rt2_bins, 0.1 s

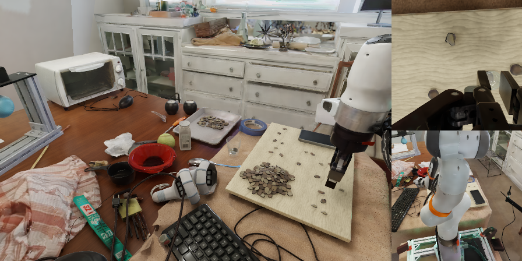R 320 -22 89, 1 -1 -100, 7 100 -1, 17. Camera 382 535 501, 46 -73 -51, -85 -53 0

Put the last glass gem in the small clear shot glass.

0 128 128 128 128 128 128 255
